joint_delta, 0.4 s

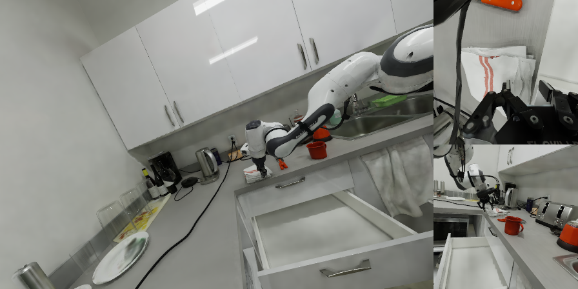R joints -12 61 32 -59 -58 127 -15, 860 27 46, 37 -28 -89, -64 62 -46, 54. Camera 390 633 413, 77 -62 -14, -62 -68 -38

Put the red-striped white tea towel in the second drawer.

R509537506553511502477501
